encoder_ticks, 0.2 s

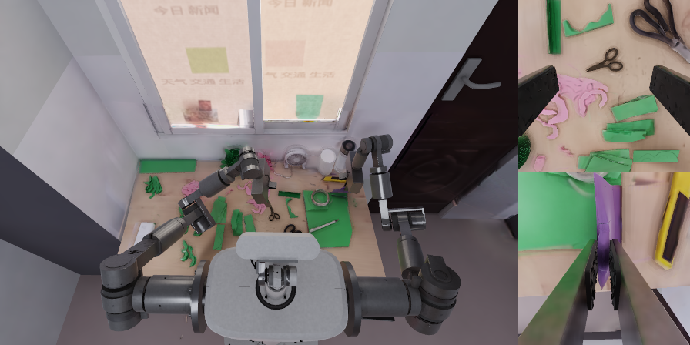R joints 153 -76 -106 -67 26 126 -75, 546 -356 98, -1 0 -100, 100 -7 -1, 8. L joints -136 -105 147 -92 -42 110 16, 459 11 172, -1 -24 -97, -100 7 -1, 80. Camera -137 15 1276, 55 3 -84, 2 -100 -3
3787,1187,839,1283,2349,3484,1191,8,496,858,3716,1006,1566,3304,2231,80

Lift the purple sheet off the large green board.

3789,1181,858,1274,2329,3496,1182,0,496,858,3716,1006,1566,3304,2231,80
